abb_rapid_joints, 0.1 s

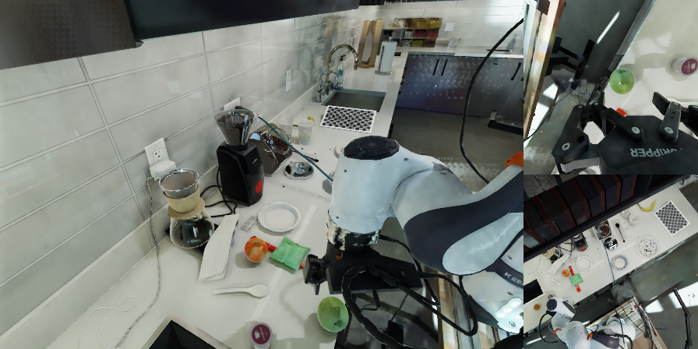R joints -25 -10 60 -151 16 146 83, 356 230 129, 0 1 -100, 88 47 0, 88. Camera 348 574 640, 39 -74 -55, -90 -44 -3
MoveAbsJ [-25.5,-10.0,60.2,-151.4,15.6,145.7,83.1], vmax, fine, tool0;
g_MoveTo 87.7;

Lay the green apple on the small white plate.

MoveAbsJ [-25.9,-9.3,60.6,-151.6,14.9,146.3,83.7], vmax, fine, tool0;
g_MoveTo 87.8;
